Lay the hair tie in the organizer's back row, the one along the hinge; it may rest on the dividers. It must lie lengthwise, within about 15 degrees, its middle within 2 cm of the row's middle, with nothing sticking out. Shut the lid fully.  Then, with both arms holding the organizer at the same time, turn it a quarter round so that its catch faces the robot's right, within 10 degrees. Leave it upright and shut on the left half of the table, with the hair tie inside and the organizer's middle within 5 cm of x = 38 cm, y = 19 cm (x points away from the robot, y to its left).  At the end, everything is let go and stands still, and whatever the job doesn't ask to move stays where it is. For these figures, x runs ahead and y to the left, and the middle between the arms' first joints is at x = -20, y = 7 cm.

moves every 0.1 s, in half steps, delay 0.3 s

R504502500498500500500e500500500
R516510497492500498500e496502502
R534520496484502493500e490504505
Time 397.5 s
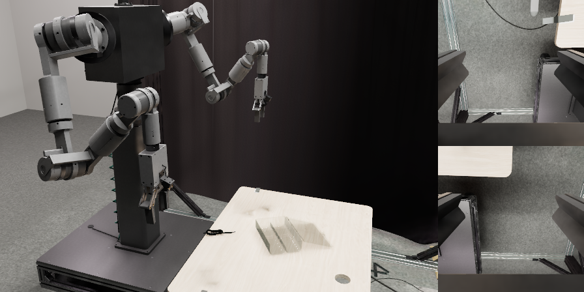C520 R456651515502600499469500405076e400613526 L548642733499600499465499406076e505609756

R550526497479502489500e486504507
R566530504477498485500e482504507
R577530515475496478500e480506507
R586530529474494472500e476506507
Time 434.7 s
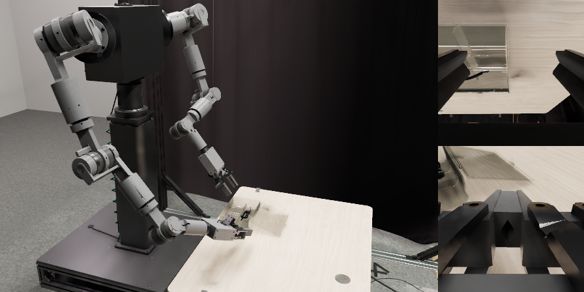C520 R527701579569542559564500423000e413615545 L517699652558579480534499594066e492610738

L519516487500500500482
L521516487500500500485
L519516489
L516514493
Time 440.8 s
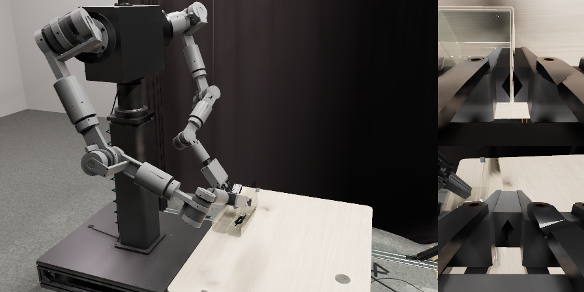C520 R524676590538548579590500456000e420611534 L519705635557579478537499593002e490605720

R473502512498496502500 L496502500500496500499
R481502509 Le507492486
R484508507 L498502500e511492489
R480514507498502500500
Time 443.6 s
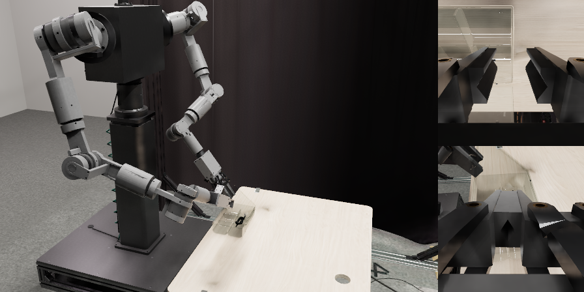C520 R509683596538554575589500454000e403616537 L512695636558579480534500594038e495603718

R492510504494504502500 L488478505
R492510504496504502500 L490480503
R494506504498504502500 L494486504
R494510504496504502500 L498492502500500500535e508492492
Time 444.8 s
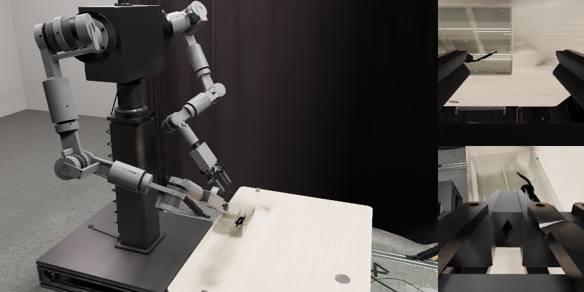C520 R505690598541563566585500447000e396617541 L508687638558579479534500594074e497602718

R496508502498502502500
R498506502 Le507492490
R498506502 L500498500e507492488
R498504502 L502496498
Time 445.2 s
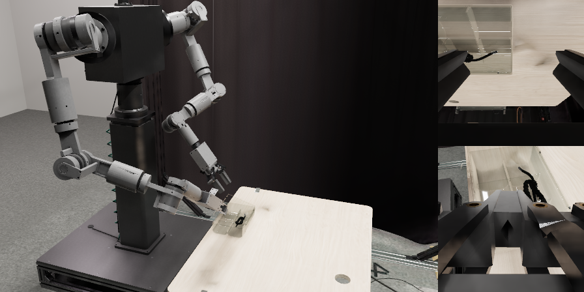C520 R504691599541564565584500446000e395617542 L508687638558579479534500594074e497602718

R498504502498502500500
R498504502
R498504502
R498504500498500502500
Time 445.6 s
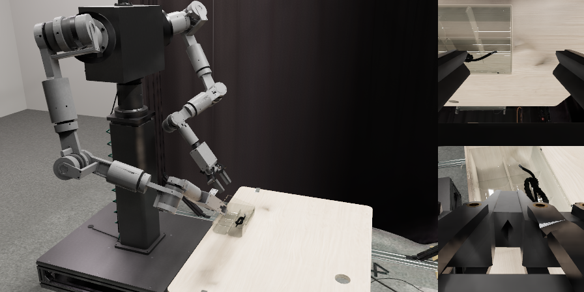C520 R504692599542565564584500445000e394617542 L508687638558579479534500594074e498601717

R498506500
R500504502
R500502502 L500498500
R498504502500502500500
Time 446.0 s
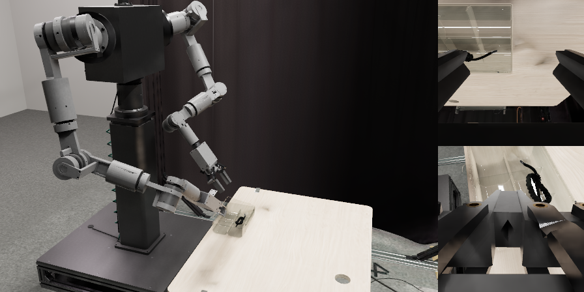C520 R503693599541566563583500445000e394617543 L508687638558579479534500594074e498601717

R498506502
R498504502498502502500 Le505492490
Le507492490
hold
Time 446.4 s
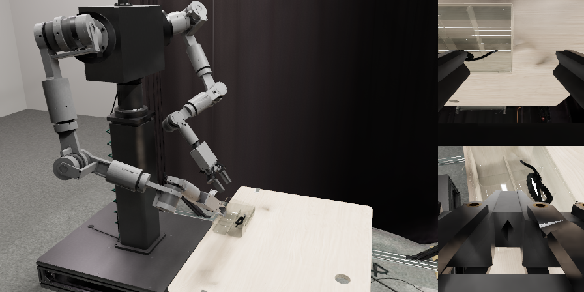C520 R503694600542566563583500444000e394617543 L508687638558579479534500594074e498600717

hold
hold
R500502500
R500504500
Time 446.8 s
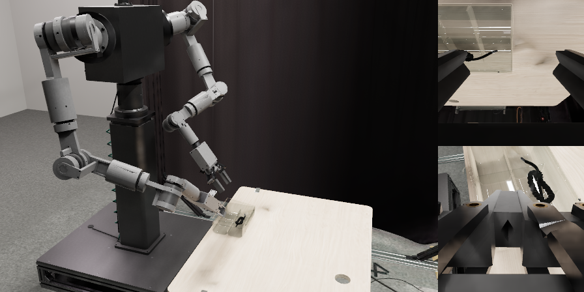C520 R503694600542567562583500444000e393617544 L508687637558579479534500594074e499600716

R498504502
R498506502
R498506502
R498504500
R498504502
R498506502
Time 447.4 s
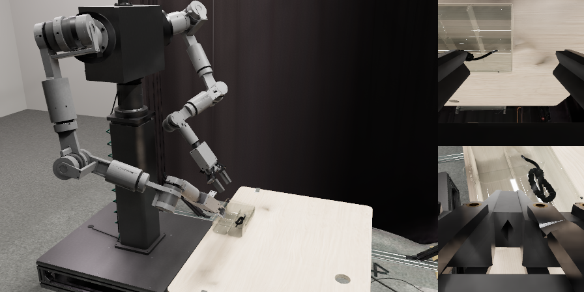C520 R503696600542567561583500444000e393617544 L508687638558579479534500594074e499600716

R498506502
R498504500
R498504502
R498504502
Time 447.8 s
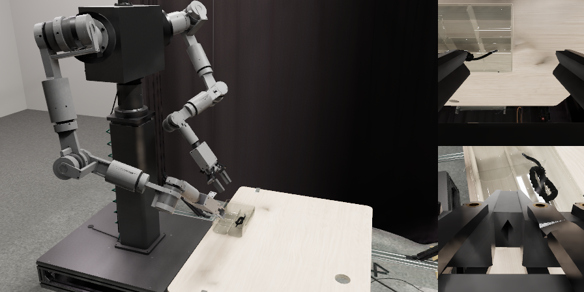C520 R503697600542567561583500444000e393618544 L508687638558579479534500594074e499600716

R498504500
R500504500
R500506500
R500504500
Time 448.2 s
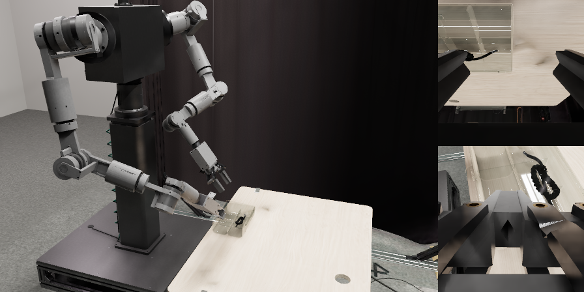C520 R502697600542567561583500444000e393618545 L508687638558579479534500594074e499600716

R500504500
R500504500
R500500500
hold
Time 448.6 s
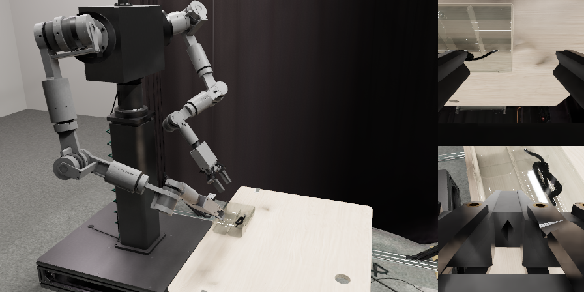C520 R502698600542567562583500444000e393618545 L508687638558579479534500594074e499600716

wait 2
R498484498488510505514
R496466498477520511514
R492474498471520510525
R492490496471522510516
R492494498471522510524
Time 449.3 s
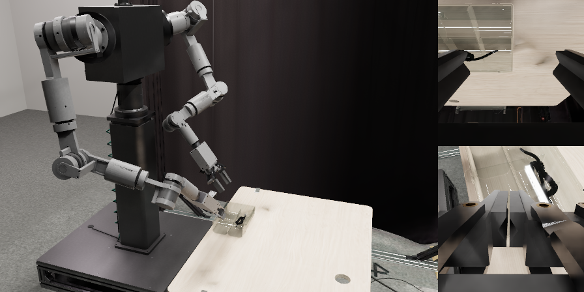C520 R502695600543573553578500437011e391618548 L508687638558579479534500594074e499600716

R492492500473522510516
R494490498473522510525
R494490498473522512516e525494554
R494488500473522512525e536494540
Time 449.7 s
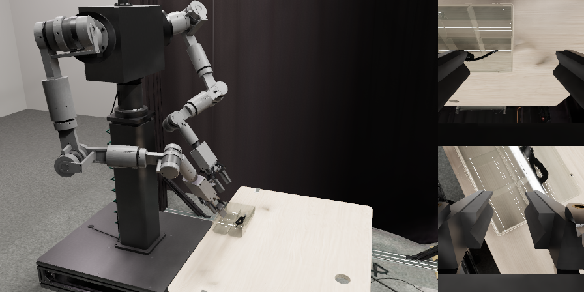C520 R500693599543586528566492425038e389617559 L508687638558579479534500594074e499600716

R496488496471520510516
R496488498471520510516
R494490500473522512508e558488539
R494488500473522512505e571486526
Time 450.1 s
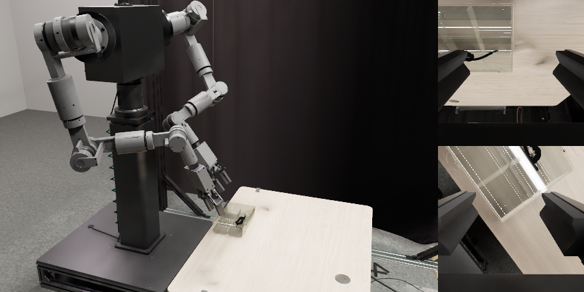C520 R498692598537593503553482417066e395616571 L508687638558579479534500594074e499600716

R498488494471522512500
R502490500484512505500
R504494504e512498499
Re505504488
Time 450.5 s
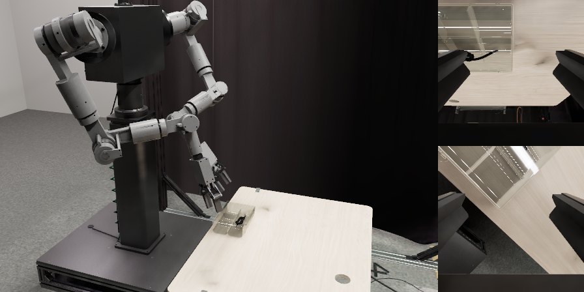C520 R496690598526594478540468414072e405613580 L508687638558579479534500594074e499600716

hold
hold
L506504502502498502500e500498498
L524518505503490510500e510496499
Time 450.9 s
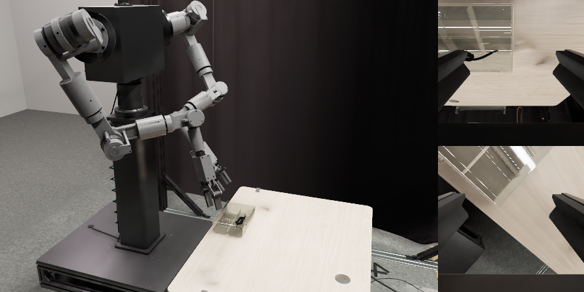C520 R496689598526594476540467414072e408612582 L508687638558579479534500594074e499600716

L544532509505478522500e520492501
L558540509504468534500e530488504
L560542504497462544500e538484508
L557534491491458550500e541482510
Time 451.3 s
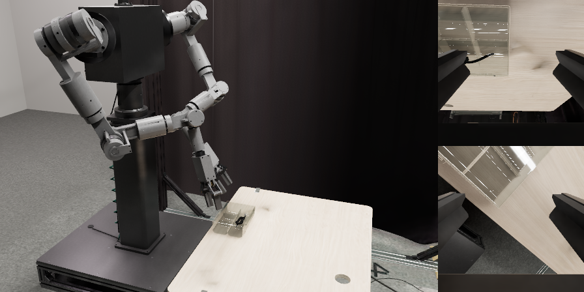C520 R496689598526594476540467414072e408612582 L513691639552584486526500597074e502599716

L552520475483454551500e539482510
L547504459475454551500e537482510
L545490449471456546500e535484512
L543480446472460538500e527486510
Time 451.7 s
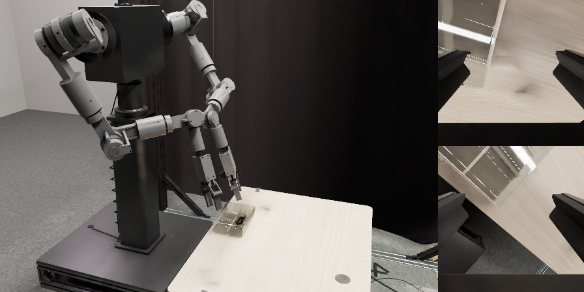C520 R496689598526594476540467414072e408612582 L524698637523597492494510599074e509595718

L537476454476470527500e520490507
L524482471485482515500e512494505
L511494489494492506500e504498500
L502500496
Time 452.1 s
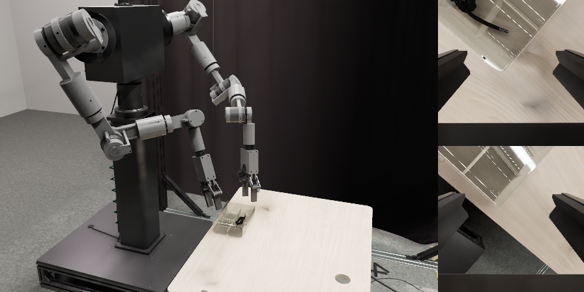C520 R496689598526594476540467414072e408612582 L533695627499597476462522590074e515593720

hold
hold
hold
R498510496 L502506502
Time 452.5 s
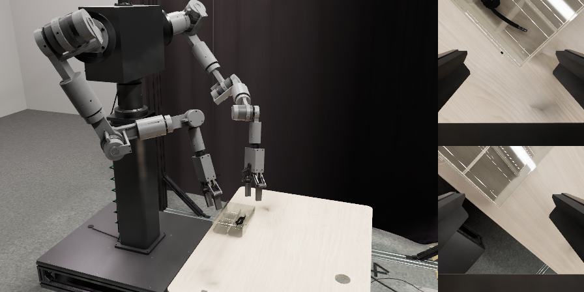C520 R496689598526594476540467414072e408612581 L534694626498596473459524588074e516592720

R496522494 L506512502
R494528492502498502500e512510463 L506514502
R494528492e517512453 L504514502
R499526488 L504514502
R499522490 L504512502
R498520496 L502516502
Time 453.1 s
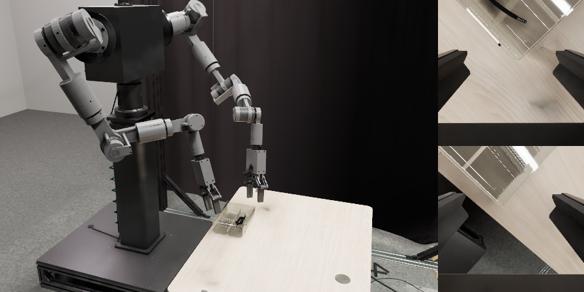C520 R496695595525594477541468414072e409613577 L536697627498596473458524588074e516592720

R500520500e516504473 L500518500
R500518500e522504467 L498518500e503492490
R502516496 L498518500e505492490
R500516500 L500516500
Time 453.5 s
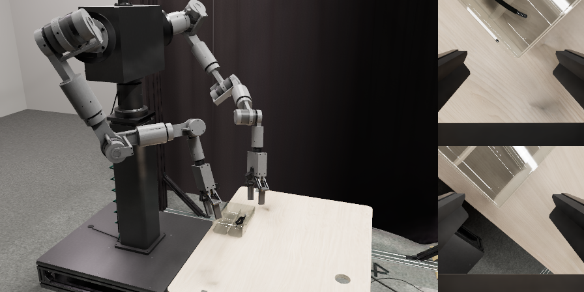C520 R495700596525594478541469414072e411614573 L536700627498596473458524588074e515592719

R500514500 L502514500
R500512500e513500483 L500512500
R500510500e515500479 L498510500
R504508498500498500495 L498508498500500500495
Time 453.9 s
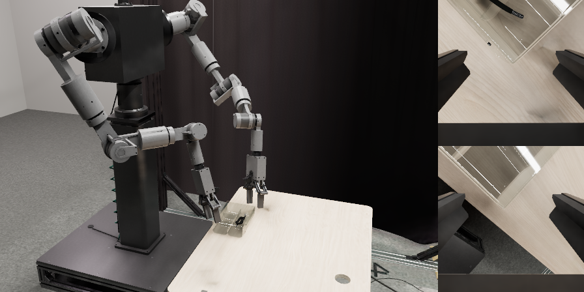C520 R495702595525594477541468414072e413614570 L537704627498596473458524588074e515592717

R504508500500500500495 L496508498500500500495
R502510502500500500495 L496508498500500500493
R502508502e515498487 L496508498
R502506502e517498485 L498506498
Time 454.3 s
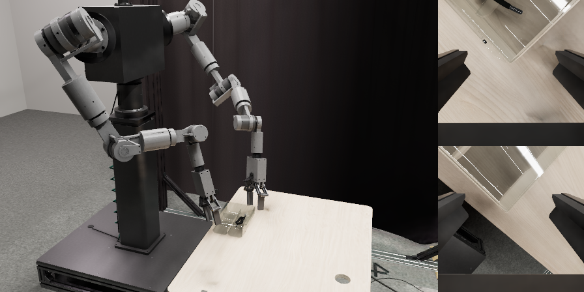C520 R495704595525594477541469414069e415614568 L536705627498596473458524587069e514592716

R504504498 L498506498e506492494
R502504500 L498506500e506492494
R502504502 L500504500
R502506502 L498504500
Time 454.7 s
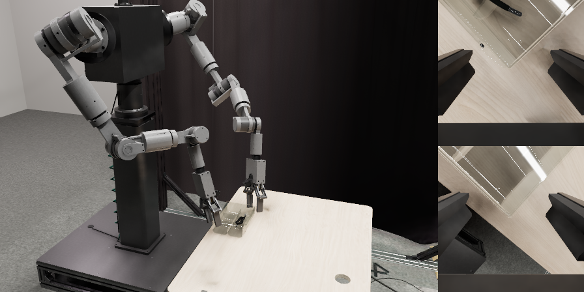C520 R496706596525594478541469415067e417614566 L535707626498596473459524588067e513592715

R502504500e515498487
R502502500500500500495e517498485 L500502498500500500495
R504500498498500500495 L498500498500500500495
R504500500500500500489 L496500498500500500489
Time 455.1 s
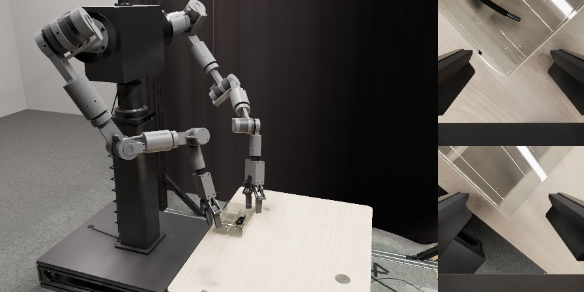C520 R496707597525594478541469414067e418614566 L535708626498596473458524588067e513591714

R504500502500500500489 L496500498500500500489
R504500502500500500489 L496500498500500500489e508492496
R504498502500500500489e515496491 L496500498500500500492e508492496
R504498504500500500492e517496489 L496500498500500500495
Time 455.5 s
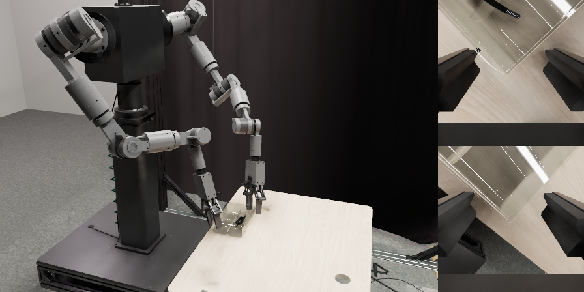C520 R497707596525594477541468415054e421613565 L535708626498596473458524588052e513591714

R506500502500498500494 L494500498
R506500502 L496500498
R504500502
L496500498
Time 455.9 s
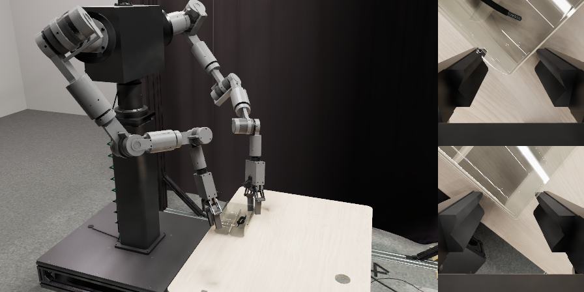C520 R497707596525594477541468414047e422613564 L536708627499596474457523587045e514590714

R502500502500500498507 L496500498
hold
L498498498
hold
L496500498
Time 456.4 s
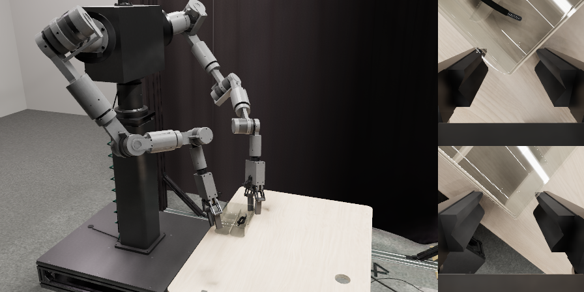C520 R497707596525594477541468415046e423613564 L536708627499597474457523587045e514590714

L496500498
R502494502 L498494498
R502488502 L498488498
R502480500 L496480498
R502474500 L498476498
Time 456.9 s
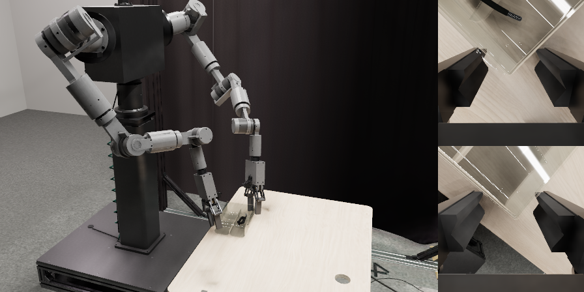C520 R497707596525594476540468414046e422613564 L536708627499597474458523587045e515590714

R512476497500484500500 L491476512500486500500
R523478491500468500500e515500447 L483478523500470500500
R523488487500466500500e515500443 L480490527500468500500
R525494489502470500500 L483498523500470500500
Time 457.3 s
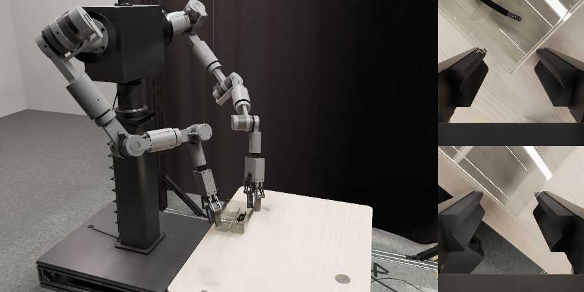C520 R498703595526594477545467417045e423613561 L535703627501597474454523585044e516591718

R518498495502478498500 L485500515500478500500
R520498495500478498500 L483500513498478500500
R522500495500472500500 L479500517498472500500
R518500497502478500500 L483500513500478500500e493510514
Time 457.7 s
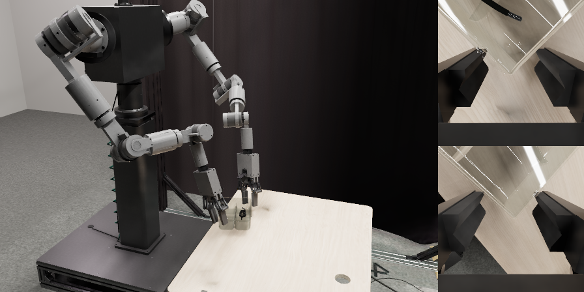C520 R502701593530594484563468429045e425613552 L531702633507597475435523573044e516595726

R520498499502478498500 L481500511500480500500e492510508
R526498500500470498500 L479498513500472500500
R520500499500478500500 L481500509500478500500
R520498503502478500500 L480500507498480500500
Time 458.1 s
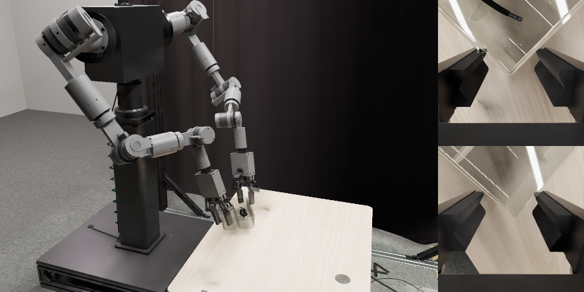C520 R506701591532594490574468441045e427612546 L528702636511597477423523560044e514598730

R526498506502470500500 L475498509498472500500
R520498501500478500500 L480500507500480500500
R520498503500478500500 L480500505500480500500
R526498508502470500500 L478498507500470500500
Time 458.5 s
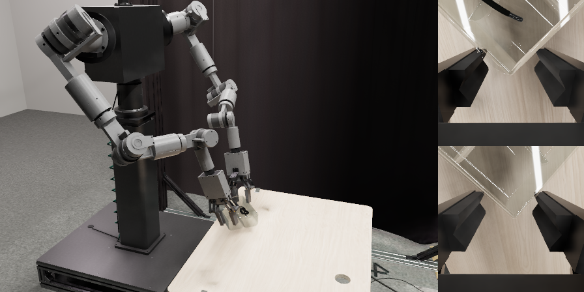C520 R511701591534594497585468457045e430610540 L523703639516596479413524543044e509601731

R522498505502478498500 L480500503500480500500
R520500507502480498500 L480500501498480500500
R523500511500472500500 L478498503498472500500e483506491
R519498509500478500500 L480498501500480500500e491500489
